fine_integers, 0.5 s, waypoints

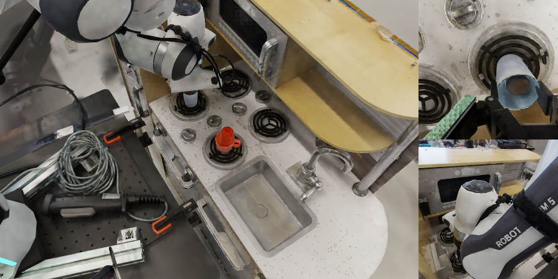R 552 244 79, 4 12 -99, -94 34 0, 48. Camera 266 -373 883, 26 46 -85, 87 -50 0
55167,24411,7916,-17426,24843,1154,4774

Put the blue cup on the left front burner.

55320,24482,7734,-17475,24685,1172,803
